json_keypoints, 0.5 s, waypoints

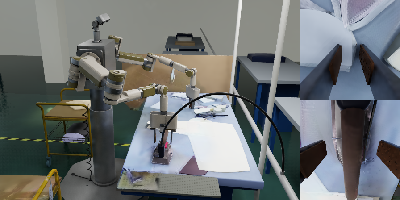R 443 -320 94, 0 0 -100, -100 9 0, 84. L 627 440 12, 0 0 -100, 51 -86 0, 28. Camera 525 -1773 869, -10 93 -34, 99 11 0
{"right": {"points": [442.8, -320.0, 214.4, 494.6, -325.0, 94.5, 391.2, -315.5, 94.4]}, "left": {"points": [627.0, 439.2, 131.5, 639.0, 418.8, 11.4, 614.4, 460.4, 11.6]}}

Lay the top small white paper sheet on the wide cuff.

{"right": {"points": [442.9, -320.1, 214.4, 494.7, -325.1, 94.5, 391.2, -315.4, 94.4]}, "left": {"points": [627.5, 439.3, 130.3, 632.3, 431.1, 10.3, 622.1, 448.3, 10.4]}}
